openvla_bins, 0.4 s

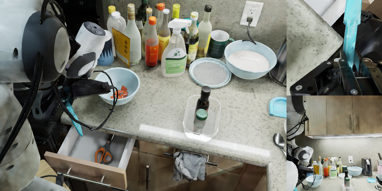R -278 24 1069, -39 65 65, -78 14 -61, 20. Camera 899, 0 -68 -74

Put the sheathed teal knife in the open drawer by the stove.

123 164 108 155 59 74 0
